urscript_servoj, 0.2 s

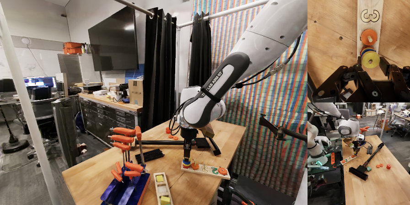R joints -10 -7 6 -156 3 150 -34, 402 -29 66, 0 -1 -100, -47 88 -1, 36. Camera 140 457 474, 68 -69 -24, -71 -70 -2
servoj([-0.1745, -0.1244, 0.1063, -2.7230, 0.0436, 2.6153, -0.5953])
rq_move(141)

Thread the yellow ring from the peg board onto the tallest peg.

servoj([-0.1649, -0.1180, 0.1068, -2.7155, 0.0649, 2.6079, -0.6137])
rq_move(255)
